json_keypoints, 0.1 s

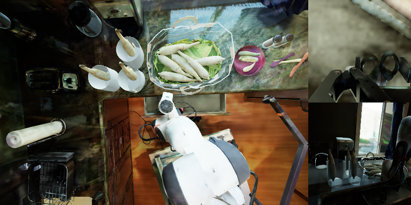R 403 68 80, -7 4 -100, -26 96 5, 60. Camera 490 51 1066, -4 9 -100, -31 -95 -7
{"arm": {"points": [410.6, 63.0, 199.6, 413.1, 28.9, 77.7, 392.4, 106.4, 82.1]}}

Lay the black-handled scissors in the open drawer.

{"arm": {"points": [411.7, 64.7, 174.0, 413.3, 46.6, 53.7, 402.9, 85.4, 54.4]}}
